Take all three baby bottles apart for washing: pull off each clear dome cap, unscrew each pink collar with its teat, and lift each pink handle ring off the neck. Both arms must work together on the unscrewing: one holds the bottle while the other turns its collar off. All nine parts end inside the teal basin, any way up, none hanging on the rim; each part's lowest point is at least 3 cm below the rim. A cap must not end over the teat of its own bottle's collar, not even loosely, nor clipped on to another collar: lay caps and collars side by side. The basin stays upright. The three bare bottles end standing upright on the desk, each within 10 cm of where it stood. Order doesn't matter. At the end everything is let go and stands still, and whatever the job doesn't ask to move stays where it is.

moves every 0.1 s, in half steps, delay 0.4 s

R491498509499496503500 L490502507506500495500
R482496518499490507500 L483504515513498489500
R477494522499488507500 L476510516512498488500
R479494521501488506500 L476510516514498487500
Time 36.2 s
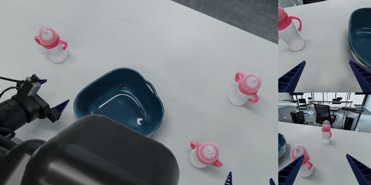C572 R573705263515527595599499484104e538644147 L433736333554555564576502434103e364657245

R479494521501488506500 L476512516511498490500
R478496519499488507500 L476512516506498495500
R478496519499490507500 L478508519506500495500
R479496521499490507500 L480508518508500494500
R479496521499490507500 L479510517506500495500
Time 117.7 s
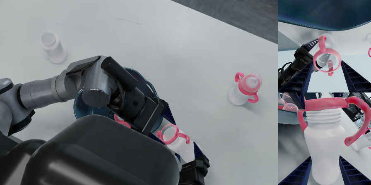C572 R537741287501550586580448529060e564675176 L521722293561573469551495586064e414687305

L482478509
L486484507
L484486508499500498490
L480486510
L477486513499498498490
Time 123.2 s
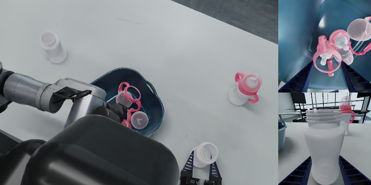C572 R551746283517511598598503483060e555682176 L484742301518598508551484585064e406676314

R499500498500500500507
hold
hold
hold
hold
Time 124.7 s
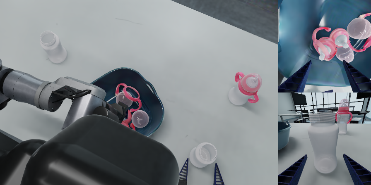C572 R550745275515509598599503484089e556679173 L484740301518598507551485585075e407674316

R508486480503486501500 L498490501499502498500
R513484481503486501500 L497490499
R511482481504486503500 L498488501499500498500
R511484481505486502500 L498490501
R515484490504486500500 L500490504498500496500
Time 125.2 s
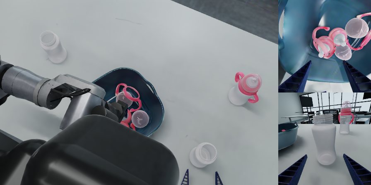C572 R550743268506507600600506494089e561675172 L484737301518598507551485585075e407672318

R521484497503488501500 L502490504
R524480499503490501500 L499490503496500497500
R521480499503490501500 L501490502
R521480499503490501500 L501490506498500496500
R521480499503490501500 L502490504
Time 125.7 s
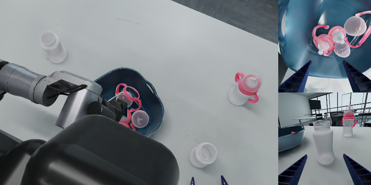C572 R553739264493503600599508507089e568670174 L484734301520598505551485584075e405670318

R516486501503492501500 L499494503499500498500
R518488505502492499500 L502492504498502496500
R521486507502492499500 L503488505497502495500
R525484510502494499500 L503488507
R522484509503494501500 L503488507498500496500
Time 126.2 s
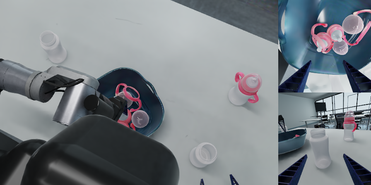C572 R558733264484501599598510515089e574665177 L484732301523597503551485585075e403668319

R524484508503492501500 L506486508497500495500
R520488508 L503490507
R519490511502496499514 L503492507498500496500
R520488515503496501514 L504490509
R526488516502496499508 L503488510500500496500
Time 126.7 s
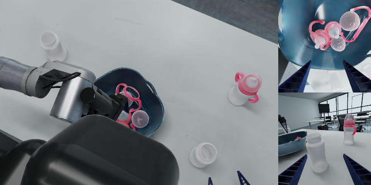C572 R563730265478499598597511522089e577663180 L486728303527596501552485584075e401666319

R525488515502496499500 L504488509
R525488515502494499500 L503488507498500496500
R524490517 L506488508499500494500
R523494520 L506490513
R523494520499498498500 L504490509498500496500
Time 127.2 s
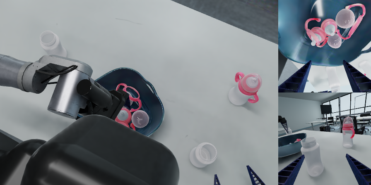C572 R568727268474497597596511526102e580662183 L487725304531595500552484584075e399664319

R524494522 L506488508500500496500
R524494522502496499500 L505490511500500496500
R522498523 L506490508
R520502524 L504492509500500496500
R518502524 L504490509
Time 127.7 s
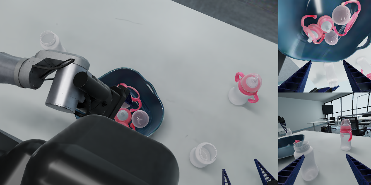C572 R574725273471497596595511529102e582661186 L489722306535594499551482584075e398662319

R518502524499500498500 L502492508498498496500
R518502524 L505490511500500496500
R514506524 L505492511500500496500
R512510525499502498500 L506492508
R512510525 L503494507500498496500
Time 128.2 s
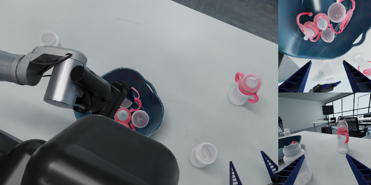C572 R579725278470497595595511530102e583663190 L491720308539592498551480584075e397661319

R515508526499504498500 L504492509
R515510526 L504492509500500496500
R512512525499504498500 L506490508
R509514527498504496500 L504492509500500496500
R509514527498504496500 L504492509
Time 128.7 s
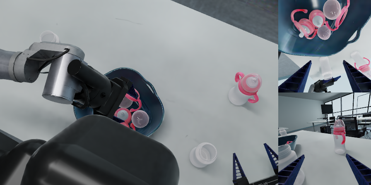C572 R582727284471498596595510529102e583666194 L493717310543590498550478584075e395660319

R510512526499506498500 L503494510500498496500
R510512526499506498500 L504492509
R506514526498506496500 L504494509502500495500
R506514526498508496500 L504492509
R503514525497506499500 L503494510500498496500
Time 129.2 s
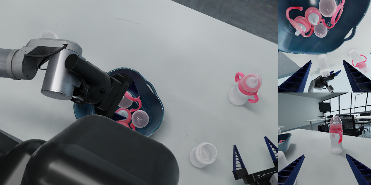C572 R585731290474500597596509526102e582669197 L494715312546589498550476584075e394659319

R504514527499506498500 L504492509500498496500
R506514526498508496500 L503494507500500496500
R503514525496508497500 L504494509502500495500
R501512526498508496500 L503494510
R500512527498510496500 L504494509503498496500
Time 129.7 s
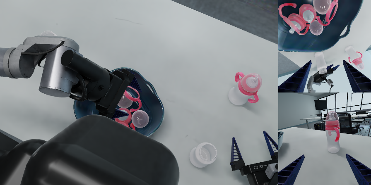C572 R586735296480503598598508520102e581672199 L496712314551586499548473583075e393658318

R501512526497510499500 L504492509502500495500
R501512520497508499500 L503494505500500496500
R501510515 L501498506
R501506515499506498500 L501498506501498497500
R502506517498508496500 L503496505
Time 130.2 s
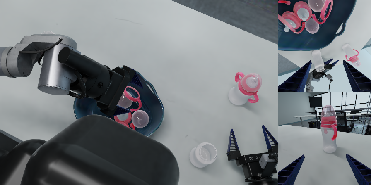C572 R587739303488506599599505512102e580674201 L498710316554584500547470583075e392658318

R499504516497508499500 L502498504501500497500
R500506513497508499500 L502496504
R500504513499506498500 L500498504501498497500
R499504512499506498500 L501498506e495508494
R503502510497506499500 L500500504501500497500
